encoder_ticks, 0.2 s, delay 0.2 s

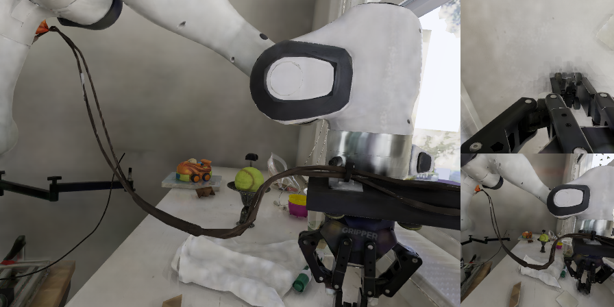R joints -11 21 -21 -104 10 126 -92, 563 -322 16, 3 -2 -100, -84 54 -4, 24. Camera 317 -586 240, 28 95 -14, 96 -27 8
1923,2288,1812,868,2158,3481,999,24

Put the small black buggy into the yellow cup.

1926,2272,1808,878,2149,3456,1005,0
